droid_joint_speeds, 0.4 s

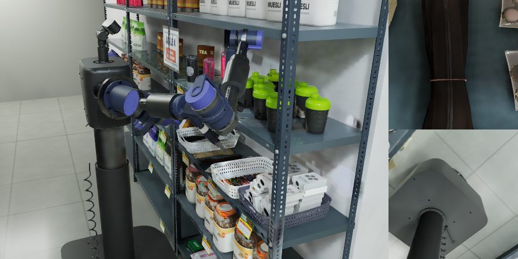R joints 65 9 -24 -110 119 122 97, 281 -543 427, -2 2 -100, -70 -72 -1, 90. L joints 48 95 -30 -85 5 95 -69, 540 38 91, 66 -5 -75, -8 -100 0, 90. Camera -294 -1656 876, 35 87 -34, 93 -37 0

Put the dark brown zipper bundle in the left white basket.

[0.00, 0.00, 0.00, 0.00, 0.00, 0.00, 0.00, 0.00, 0.01, -0.01, 0.01, 0.08, 0.01, -0.08, -0.01, 0.01]
